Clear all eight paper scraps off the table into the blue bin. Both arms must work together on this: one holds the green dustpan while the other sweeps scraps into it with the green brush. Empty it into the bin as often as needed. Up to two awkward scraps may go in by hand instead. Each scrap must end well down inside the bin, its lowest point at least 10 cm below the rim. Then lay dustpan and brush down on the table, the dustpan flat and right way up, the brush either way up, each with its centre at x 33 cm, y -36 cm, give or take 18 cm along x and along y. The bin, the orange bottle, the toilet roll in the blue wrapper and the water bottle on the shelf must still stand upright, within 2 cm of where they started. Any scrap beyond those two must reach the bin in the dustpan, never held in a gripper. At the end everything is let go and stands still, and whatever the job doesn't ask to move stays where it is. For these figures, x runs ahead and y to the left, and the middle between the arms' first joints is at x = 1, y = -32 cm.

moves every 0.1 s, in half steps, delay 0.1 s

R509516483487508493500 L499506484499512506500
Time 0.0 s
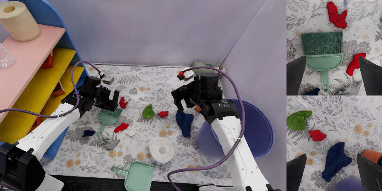C562 R548657332467568566584489553085 L460682337534577554591488461085

R519532467474516489500 L501514465497522514500
R522558447455526481500 L504524427493542523500
R520574437444532475500 L508526396492556529500
R516592428431534468491 L519520359492574533491
R517606422424536463491 L525514338491586535491
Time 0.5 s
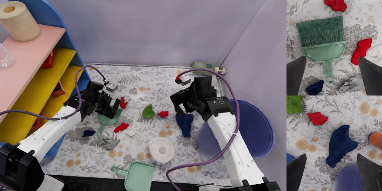C562 R550667325479583552587493548084 L459689328532584544585496447084

R534620419420538460489 L527514328491592537489
R547626417419538458495 L527520322488594538495
R555614425426536461493 L523528321486594542492
R556598433436532463500 L516530322485592544494
R546568450454524473500 L513530327487590544491
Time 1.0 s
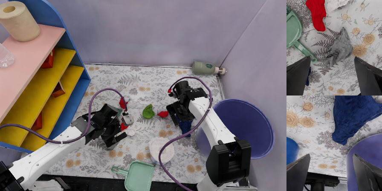C562 R555693312505600506593494535071 L467693295530593519543505410070

R536544460470518478500 L511530329488588542495
R528516473483512484500 L509524349490580539494
R519504477488508488500 L507520369492570533500
R514500478489506492500 L497518410495550527500
R514500478489506492500 L492520437495534524500
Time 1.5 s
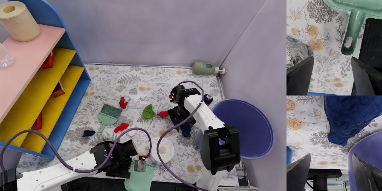C562 R558702309512599492595491530070 L474698264516599500488502401060

R512498478489506492500 L487512471499518516500
R512498478489506492500 L488506488500510510500
R512498482491504494500 L489502494500506508500
R509498487495502495500 L489502496498504508500
R505498493 L489502496498504508500
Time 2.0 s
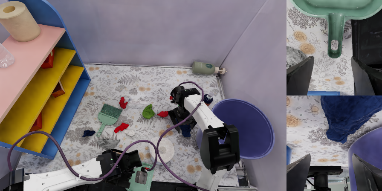C562 R559702307515598488595489528070 L474699259510599498479500402060

L489502494498504508500
L491502496499504506500
L494500497
hold
hold
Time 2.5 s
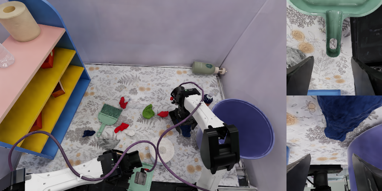C562 R560702306516598486595488528070 L473700259508600497477499403060

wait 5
R500508508504498501500 L514512503503502494500
R502516513506498501500 L526528505504504491500
R504528511506496499500 L518550503503504494500
R504534511508494500500 L508570500500504498500
R507542503505494497500 L496570497500502502500
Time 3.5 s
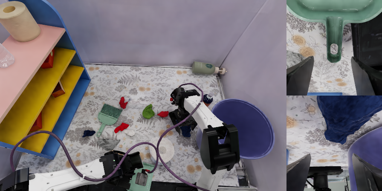C562 R560704306516598487595488528070 L474703259508600498475500403060

R509542498503494496500 L498560498
R508540502502492498500 L504536501
R507536505502492498500 L507520503
R504536511504494499500 L507510503
R504540511504494499500 L504508501
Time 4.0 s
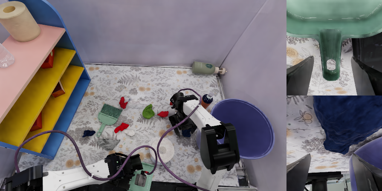C562 R561711303518598487595487529070 L474711258506600497475499403060

R504538509 L500508500500500500460
R504536509 L498508500500500500460
R502526511 L498506500500500500460
R502518511 L498504500500500500475
R502512509 L496504499500500500475
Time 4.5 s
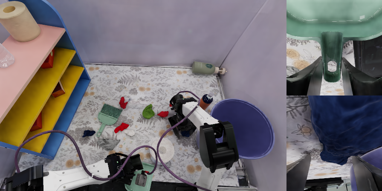C562 R562715304518598488595486529070 L474712259507600498474500403026

R503512507 L496504499500500500475
R503512507500494500460 L498502500
R503512507500494500460
R503512507500494500460
R501510504498496500468
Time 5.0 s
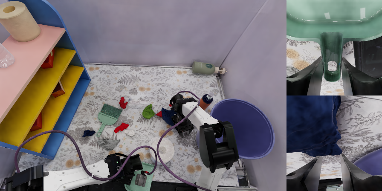C562 R562716304518598489594486530030 L474712259507600498474500403026

R502506502498498500473
R502504502498498500489
R500502502
hold
hold
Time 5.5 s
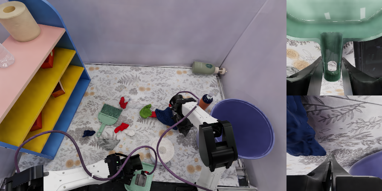C562 R562716304518598489594486531000 L474712259507600498474500403026

hold
hold
hold
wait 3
R500482502502500500514 L491492502
R497464504502500500511 L485484503
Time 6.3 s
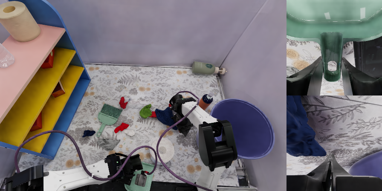C562 R562716304518598488594486532000 L474712259507600498474500403026

R491448502499496504522 L475474505
R483436503498494508512 L466464506500502502490
R471428511501486515522 L460454506499502504490
R462424515504480523514 L454450505497502507490
R439426533510468531533 L454440505497500507490
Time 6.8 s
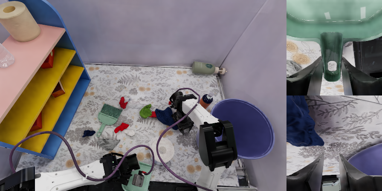C562 R562712307518598488593487534030 L470709259507600498473500404026

R419428547515460538525 L458428504497500506490
R420438546518462534528 L469412504497500504490
R430452537515468529512 L481400504
R455468514508480520508 L487388504498492500490
R470476506507488516500 L484384501500486502490
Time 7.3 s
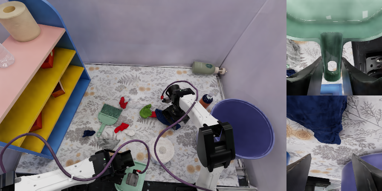C562 R552706314506600496586497551069 L465698259503600497473498404026

R477478504506492513500 L498378498500462498490
R479478504506494511500 L511378496503438494490
R481478502506496509500 L531402488501404496490
R481478502506498509500 L545430478500380500490
R481478502506498509500 L559464469495360505490
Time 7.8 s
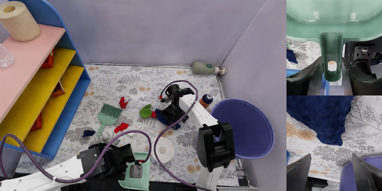C562 R551706315504600496584499554069 L469679260508600500500500400026

R481478502506498509500 L570480465495346505490
R483478503507498507500 L581484461498340502490
R487478504505498505500 L589484462502334498490
R491478502506498503500 L588486464503334496490
R495484503 L586490466503332496490
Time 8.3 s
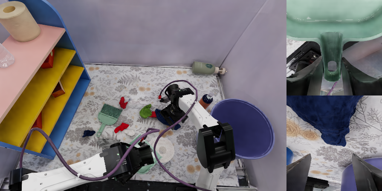C562 R549705315501600497584501554069 L483678253503600503576499435026

R500490502 L581492473503336494490
R502496502 L576490478503342493490
L570498485504364491490
L567504491503384486490
R503502496 L549532497504416491490
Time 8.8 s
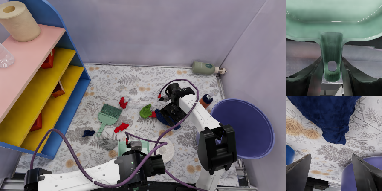C562 R549703315500600500584500555069 L496681246500600504599499515026

R503502496 L532560502503440493490
R503502496 L515580505504462499490
R502504498 L509580506504478499490
L515568509505488497490
L511568508505492497490
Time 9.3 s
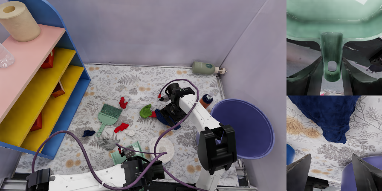C562 R549702315500600499584501555069 L499693244500600504590499543026

L503562507504494501490
L497554506504496503490
L501530506
L505512507
L505500507
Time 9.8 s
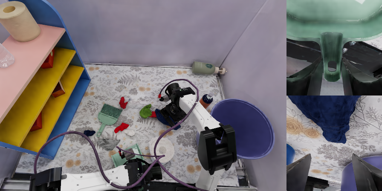C562 R549702315500600499584501555069 L498704244499600504590499544026

L501498506
L497498506504496503490
L497498504
L497498504
hold
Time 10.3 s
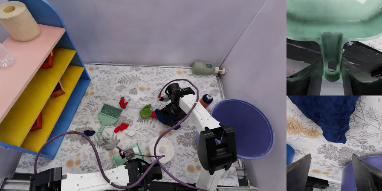C562 R549702315500600499584501555069 L499705245500600505589498545026

hold
hold
hold
L502496498
L504496499
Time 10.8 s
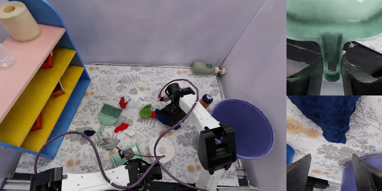C562 R549703315500600499584501555069 L498705245498600506589499546026

L506496499
L506496501
L506498501
hold
hold
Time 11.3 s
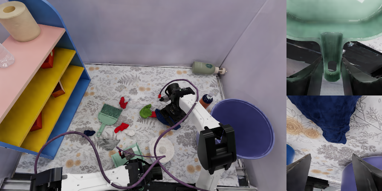C562 R549703315500600499584501555069 L498704245498600506589499546026

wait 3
R498516512506500503500 L500514500
R493534523509500504500 L500530500
R495560513504502501500 L500544500
R501584496494502499500 L496558499
R503586484492502498500 L490548498
R503576486494502499500 L492534498
R501546494 L496516499
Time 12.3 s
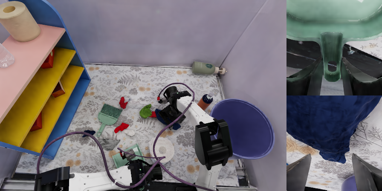C562 R549714316500600498584501555069 L499710245498600506589499546026

R500522500 L494512499
R500512498 L490512498500500502533
R500512498 L488512498499500504533
R500512498502502500460 L480498496499500506530
R500512498502502500460 L476484495498500510500
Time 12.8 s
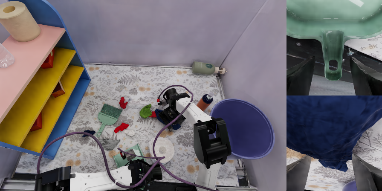C562 R549716316501600498584501555064 L499711245499600506589498546057

R499512496500502500460 L482454497498500508500
R498512489498502502460 L489424496499500504500
R498512491498502502461 L504414499501500496500
R498512489498502502461 L512414500502500492500
R498512489 L506436499501500494500
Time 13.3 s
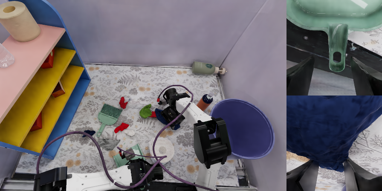C562 R549716317501600499584500555040 L498705245496600505589501546058

R498512489 L500456498
R498512491 L498470498
R498512491 L498474498
R498512491 L502474498
R498512489 L504474499
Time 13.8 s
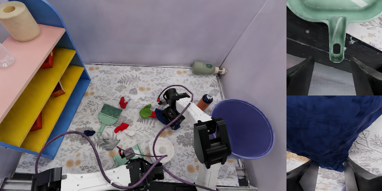C562 R549716317501600499584500555040 L498702245495600505589502546058

R498512489 L506474499501500494500
R498512491 L506480501
R498512491 L502488500
R498512491
R498512491
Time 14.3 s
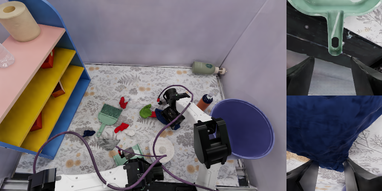C562 R549716317501600499584500555040 L498698245498600506589499546058

R498512491 L500504500
R498512491 L502504500
R498512489 L500504500
R498512491
R498512489
R498512489
R498512491
R498512491
R498494491 L486496509500508502500
R498476489 L470490517500518502500
R501424474494502501490 L444480546500530500500
R504372458490504500490 L418470574498542498500
R503316462499508504490 L390480613496552497500
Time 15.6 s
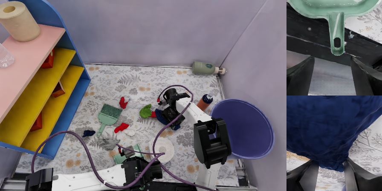C562 R549715315501600497584501555040 L496697247499600506592498539058

R501280476515512509490 L377496631496564499500
R502270480532518514490 L372510634493574503493
R502280478541522518490 L378514633491582502493
R512298447550530524490 L385514630490584500494
R522308427560538528490 L387518631488584500500
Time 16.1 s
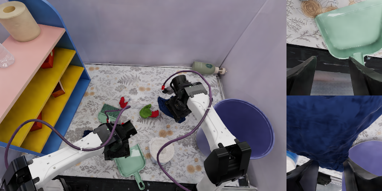C562 R548679315494599515586497551039 L472694275500600505599499515052

R529312406567542533490 L396522637485582501500
R530318396573542535490 L405522644486580499500
R527350414565538531490 L416526640488570498500
R525380434556532527490 L420532629490560498500
R554420462539542520490 L439534592490546498500
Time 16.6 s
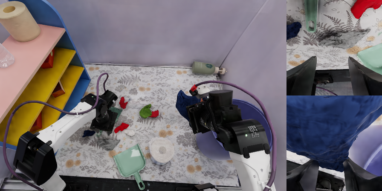C562 R554643297485579559595495531039 L452698305498600500598502479051

R585444480528552516490 L457534563493534497500
R634460491520572510490 L476530528493524497500
R664466495517582505490 L490526510494516497500
R672468497516582503490 L497520507497510495500
R666466496516578499490 L499518506497506495500
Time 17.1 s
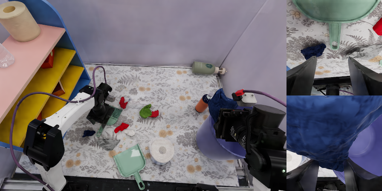C562 R577635291509570571599498489039 L445702314497600497594502465051

R626478502515558499490 L499516504497504495500
R595488506513544498490 L499516504497504495500
R551528508504524501490 L499516504497504495500
R530568504495516505490 L498516502495504495500
R513580498491510506490 L498516502494502497500
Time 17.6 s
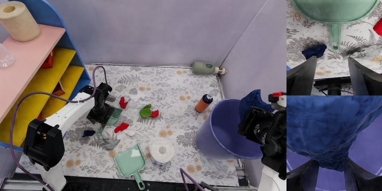C562 R597639290529571564591500459039 L445703314497600497593502463051

R509568496491508504490 L498512500
R510528500500508500490 L500506498
R512504502507508497490
R512488502509508494536 L502498498
R512486502509508494536
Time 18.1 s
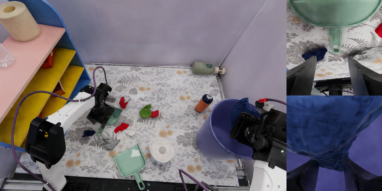C562 R597652289525578557591501458040 L445705314498600495593500462051

R511486498507508495534
R509488496507510497505
R510472502507510495500
R511458506509510496500
R512424523514506491500
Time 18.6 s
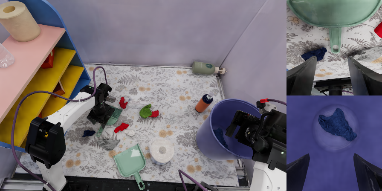C562 R597651289527577557590501457074 L445705314498600495593500462051

R513394537520504490500
R490402539518494489500
R463426532512486492500
R413464520500470498500
R379484515496458501500
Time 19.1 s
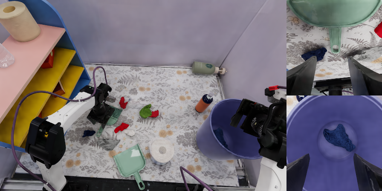C562 R596637296528570566592499462074 L445705314498600495593500462051

R348486517494444501500
R333482518494438501500
R327476521496432499500
R328478526496430499500
R339500532493428493500
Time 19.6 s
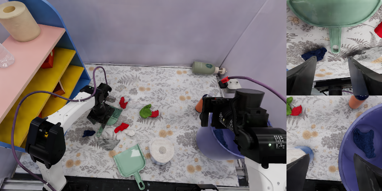C562 R563635302497573568600499506074 L445705314498600495593500462051

R348514536490424488500
R373554545484420479500
R396580553481418470500
R424614556477418463500
R435628561475416461500
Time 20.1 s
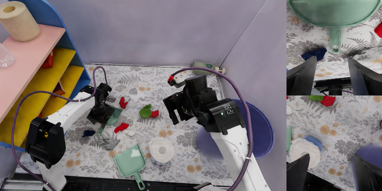C562 R536647310477584549586494551074 L445705314498600495593500462051

R441636562475414461500
R443640560473414460500
R441636562473414462500
R439634563474416464500
R441626560477424469500
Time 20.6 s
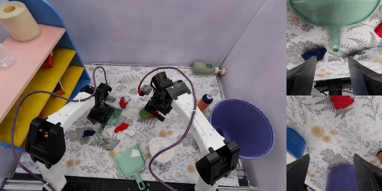C562 R525679322484597516550494587074 L445705314498600495593500462051

R448620555479434471500
R466590538484450479500
R480566520487464483500
R496528499492478488500
R501498494495486493500
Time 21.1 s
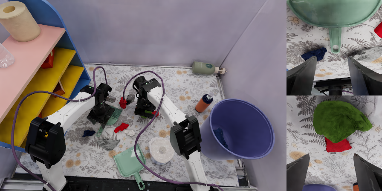C562 R515704332494600500519501598074 L445705314498600495593500462051

R501482494499490496500
R501482494498492498500
R502484492498494498500
R502486492498494498500
R502486492
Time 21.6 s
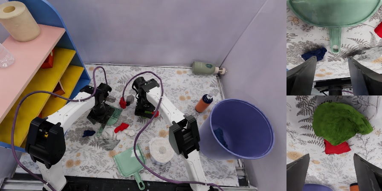C562 R515705332495600499516501599074 L445705314498600495593500462051

R501488494
R501490496
R500492500
R500492502
R500492502
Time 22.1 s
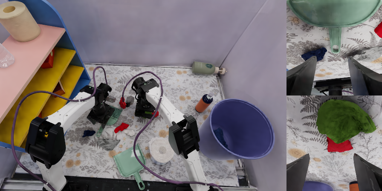C562 R515704331497600498514502599074 L445705314498600495593500462051

R500496502
R500496502
R500496502
R500496502
R500496502
R500496502
R500496502
R500496502
R500496502
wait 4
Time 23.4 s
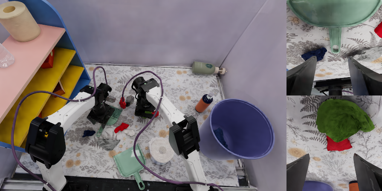C562 R515703331496600499514502599074 L445705314498600495593500462051

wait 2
R506510511502484500500 L505514505504498499500
R510520522506466501500 L512530511507496497500
R522534521504460501500 L510550500502496498500
R534546513502460498500 L508562489498498500500
R534558505498472498500 L506564489
